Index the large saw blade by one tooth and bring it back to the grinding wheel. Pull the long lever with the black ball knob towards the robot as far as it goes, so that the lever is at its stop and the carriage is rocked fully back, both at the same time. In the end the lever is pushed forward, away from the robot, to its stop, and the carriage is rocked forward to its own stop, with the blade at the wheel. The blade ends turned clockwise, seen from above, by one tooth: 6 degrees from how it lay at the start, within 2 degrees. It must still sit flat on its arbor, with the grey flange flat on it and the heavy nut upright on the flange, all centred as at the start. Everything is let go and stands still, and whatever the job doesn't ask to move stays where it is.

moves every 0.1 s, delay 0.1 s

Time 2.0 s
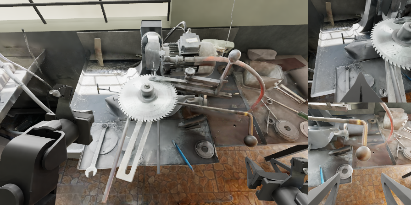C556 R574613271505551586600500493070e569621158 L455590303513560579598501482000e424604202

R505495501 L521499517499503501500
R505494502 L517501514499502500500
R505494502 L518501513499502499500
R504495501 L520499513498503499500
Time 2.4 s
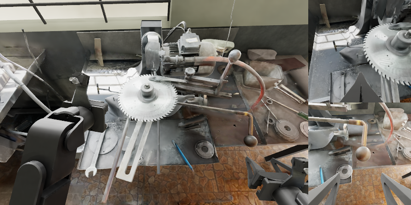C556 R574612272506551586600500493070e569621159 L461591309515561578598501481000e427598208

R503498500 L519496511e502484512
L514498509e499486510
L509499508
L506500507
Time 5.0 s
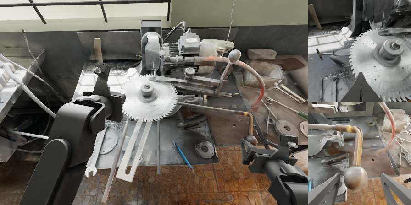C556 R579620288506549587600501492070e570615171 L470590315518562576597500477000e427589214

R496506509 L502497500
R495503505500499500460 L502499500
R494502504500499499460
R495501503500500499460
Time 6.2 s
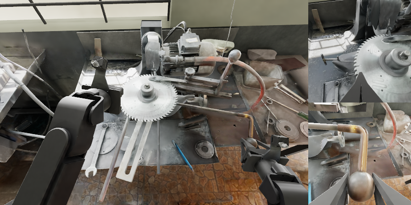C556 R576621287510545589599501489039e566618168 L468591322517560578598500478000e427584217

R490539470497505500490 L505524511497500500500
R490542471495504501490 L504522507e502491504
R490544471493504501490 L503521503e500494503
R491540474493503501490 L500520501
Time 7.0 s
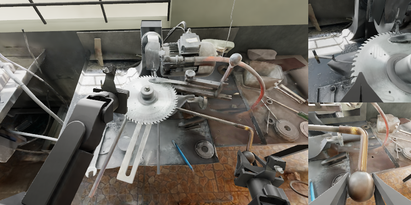C556 R572623278518539590598501480039e560624160 L470600326518560578598500478000e429580219

R495539483491500501490 L501523494
R495539483491500501490 L501520495
R495539483491500501490 L501520494
R495539483491500501490 L501523493
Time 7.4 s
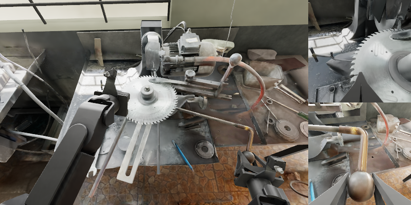C556 R572623278518539590598501480039e560624160 L470603326518559579598500478000e428581218

R495539483491500501490 L501526493497500500500
R495539483491500501490 L501528492496500500500
R494539483491500501490 L500529491495500501500e497506497
R494539483491500501490 L500529491495500501500e497505497
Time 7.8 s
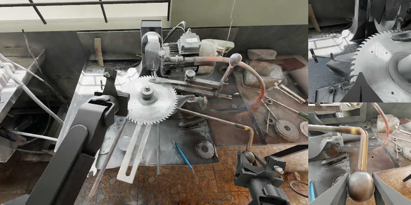C556 R572623278518539590598501480039e560624160 L470603326518557580598498479000e428582218

R494539483491500501490 L501528491495501503500
R494539483491500501490 L498528491494500502500
R494539483491500501490 L499528491494500501500
R494539483491500501490 L500528491494501501500
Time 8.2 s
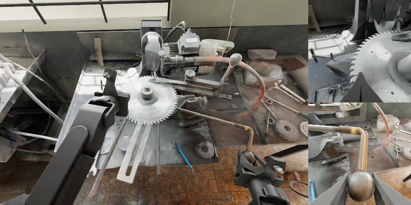C556 R572623278518539590598501480039e560624160 L470603326518557580598500478000e427581218

R494539483491500501490 L500528491494501501500
R494539483491500501490 L500528491494500501500
R494539483491500501490 L500528491494500501500
R494539483491500501490 L500528491494500501500
R494539483491500501490 L500529491494500501500
R494539483491500501490 L500530491494500501500
R494539483491500501490 L499530493494500501500
R494539483491500501490 L499530496494500501500
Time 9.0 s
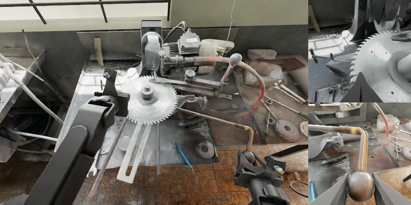C556 R572623278518539590598501480039e560624160 L470603326518557580598500478000e427581218

R494539483491500501490 L498530497494500501500
R494539483491500501490 L497531498493499501500
R494539483491500501490 L497531496493499501500
R494539483491500501490 L497531493493499501500
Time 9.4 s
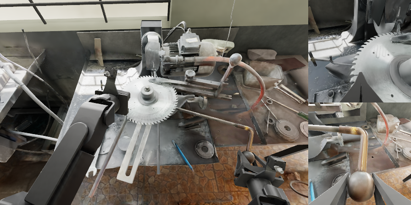C556 R572623278518539590598501480039e560624160 L470603328519556580597500477000e428579219

R494539483491500501490 L497531492494499501500
R494539483491500501490 L497531492494499501500
R494539483491500501490 L497531492494499501500
R494539483491500501490 L497531491494499501500
R494539483491500501490 L498531491493499501500
R494539483491500501490 L498531491494500501500
R495534486491500501490 L499516496494500501500
R496528489490499501490 L499502501494499501500
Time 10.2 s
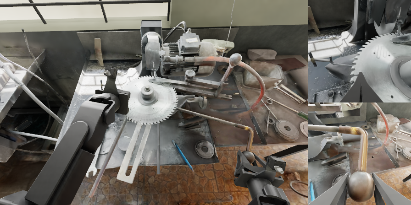C556 R572623278518539590598501480039e560624160 L470603328519557580597500477000e429577220

R498522492490499501490 L500489505494499501500
R501508500491498501490 L501479503497499500500
R504494508492496500490 L503468500
R508480517495496500490 L504468489501501499540
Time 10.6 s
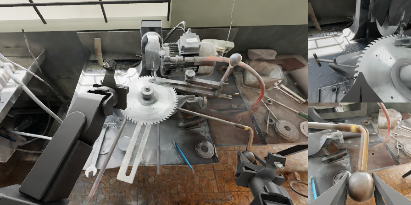C556 R572624279514548587599501483039e561622163 L470597329517563576598500478000e429574221

R511467523497496499490 L502469482501501499540
R511458527500497498490 L498474477503501499540
R511451528504497498490 L496489475501501500532
R509447526507498498490 L497495479501501500519
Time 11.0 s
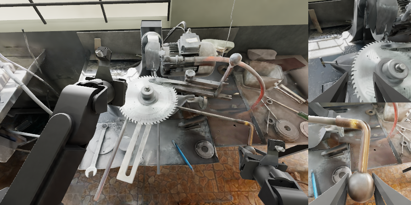C556 R574623284509559580599501488039e566618170 L470587321519562576597499477052e426577220

R509444525509499498490 L499494484502500500508
R509443524510499498490 L499496486
R509442524510499498490 L499500487e491507495
R509442522510499498490 L497503489e490506496
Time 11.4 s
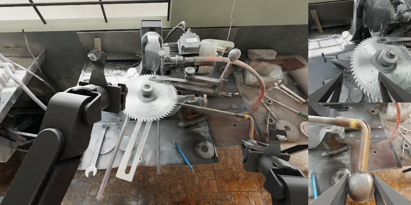C556 R576621288506562579600501491039e568614174 L470583316519561577597498478059e423582218

R508443520511500498490 L497503492
R508445519512500498490 L499504492
R509447520511500498490 L499506491
R509448521511500498490 L498505491
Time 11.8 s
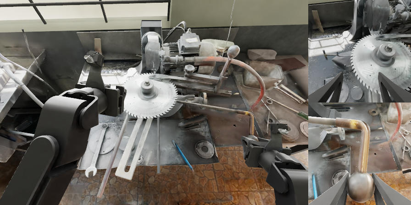C556 R576619290505562578600501493039e569612177 L470582314519561577597498477059e420583217

R509448520511500498490 L497505493
R509448519511500498490 L498505496
R509448520511500498490 L498506497
R508447518512501498490 L498507498
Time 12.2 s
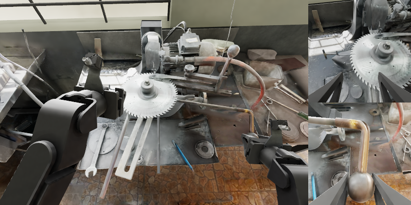C556 R577619292504563577600501494039e570610179 L470582312519560577597498477059e420584216

R507447516512501498490 L498507498
R507447516512501498490 L498507498
R507447516512501498490 L498506498
R507447516512501498490 L498502499
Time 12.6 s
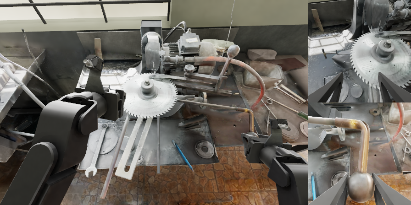C556 R577619292504563577600501494039e570610179 L469584312519561577597499477059e420584216

R507447516512501498490
R507447516512501498490
R507447516512501498490
R507447516512501498490
R506456513512501498533
R505464509512501498533
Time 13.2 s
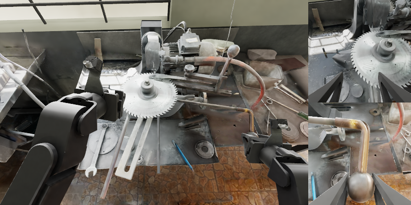C556 R577618293504561579600501494040e570610179 L469584312518561577597499477059e420585216

R503474501510501499530
R498505488502500500510
R494512474
R494503468
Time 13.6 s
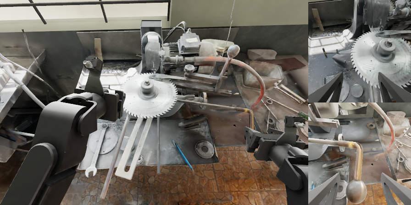C556 R579612290505555583600501493070e571611177 L469584312518561577597499477059e420585216

R495488472
R496486481503500499500
R498490483
R498495484
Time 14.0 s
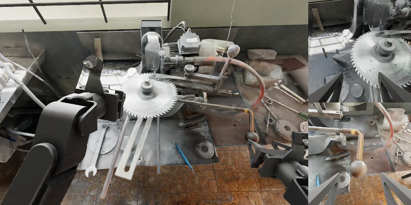C556 R577609282506554584600500493070e571615170 L469584312519561577597499477059e420585216

R498497485
R499497488
R499496490
R499497491
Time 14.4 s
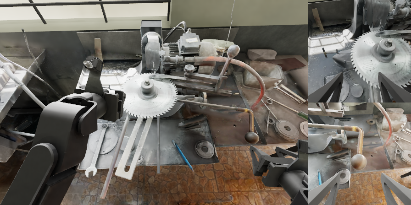C556 R577607277506554584600500493070e571617166 L469584312519561577597499477059e420585216

R498498491
R499499491
R499499492
R500499495
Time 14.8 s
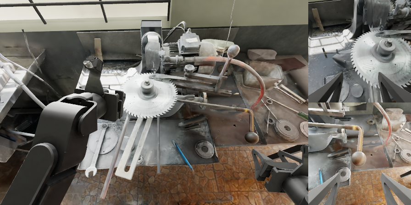C556 R577607275506554584600500493070e571617165 L469584312518561577597499477059e420585216

R499500497
R499501498
R499501498
R499501498
R499501498
R499501498
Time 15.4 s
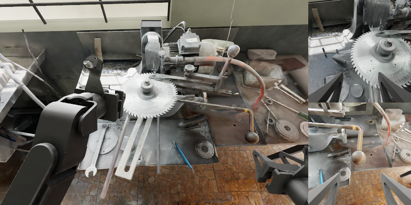C556 R577606274506554584600500493070e571617164 L469584312519561577597499477059e420585216

hold
hold
hold
hold
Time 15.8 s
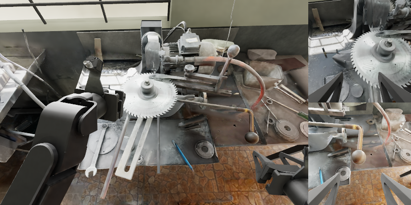C556 R577607274506554584600500493070e571618164 L469584312519561577597499477059e420585216

hold
hold
hold
hold
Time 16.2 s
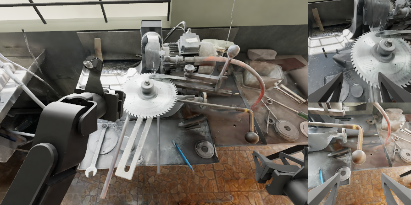C556 R577607274506554584600500493070e571618164 L469584312519561577597499477059e420585216

hold
hold
hold
hold
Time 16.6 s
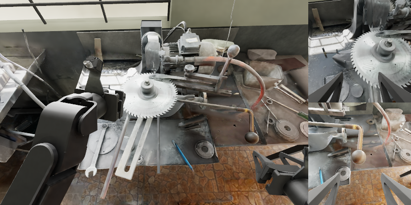C556 R577607274506554584600500493070e571618164 L469584312519561577597499477059e420585216

hold
hold
hold
hold
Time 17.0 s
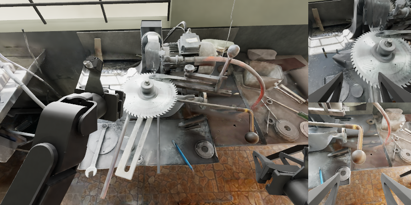C556 R577607274506554584600500493070e571618164 L469584312519561577597499477059e420585216

done
